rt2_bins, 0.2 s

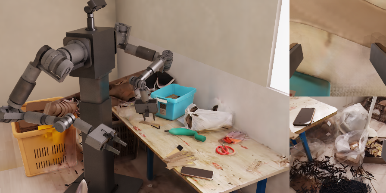R 366 -426 160, 93 -1 -37, -1 -100 1, 80. L 285 227 32, 4 38 -93, -98 -16 -11, 59. Camera 947 -1675 927, -32 88 -34, 94 34 0

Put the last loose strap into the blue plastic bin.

0 128 128 128 128 128 128 2 127 125 128 112 119 167 69
